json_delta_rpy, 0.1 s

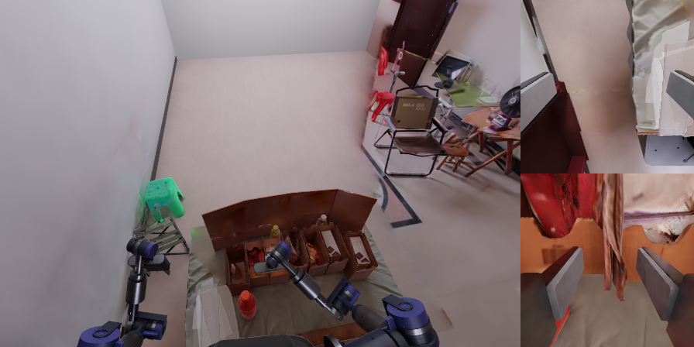R 430 -73 184, 28 2 -96, 7 -100 0, 42. L 417 477 284, 1 1 -100, -3 -100 -1, 90. Camera -60 -16 1464, 69 -4 -73, -8 -100 -2

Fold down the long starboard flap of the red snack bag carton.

{"right": {"position": {"x": 1.8, "y": -1.4, "z": 16.3}, "rotation": {"roll": 0.0, "pitch": -1.4, "yaw": 0.0}, "grip": 0.45}}
